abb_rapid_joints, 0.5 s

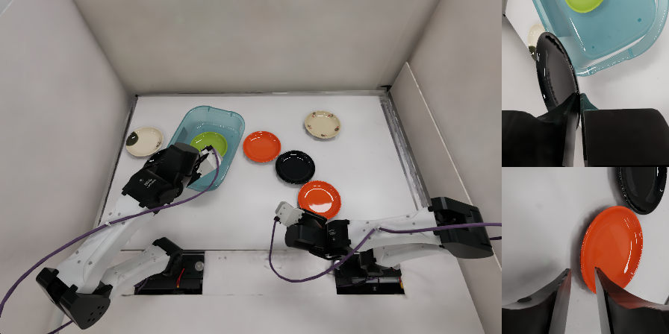R joints 83 68 25 -23 45 5, 143 -130 56, 73 19 -66, 66 -45 60, 28. L joints -33 51 56 -55 -24 31, 223 262 218, 70 1 -71, -58 -57 -58, 3. Camera -167 45 906, 51 1 -86, 0 -100 -1
T_ROB_R: MoveAbsJ [82.7,67.7,25.2,-22.7,44.8,5.3], vmax, fine, tool0;
T_ROB_R: g_MoveTo 28.0;
T_ROB_L: MoveAbsJ [-33.3,50.6,56.1,-55.1,-23.6,31.2], vmax, fine, tool0;
T_ROB_L: g_MoveTo 3.1;

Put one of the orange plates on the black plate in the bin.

T_ROB_R: MoveAbsJ [82.2,67.4,24.8,-22.7,44.7,4.3], vmax, fine, tool0;
T_ROB_R: g_MoveTo 27.7;
T_ROB_L: MoveAbsJ [-14.3,63.8,62.9,-40.9,7.7,60.4], vmax, fine, tool0;
T_ROB_L: g_MoveTo 0.0;
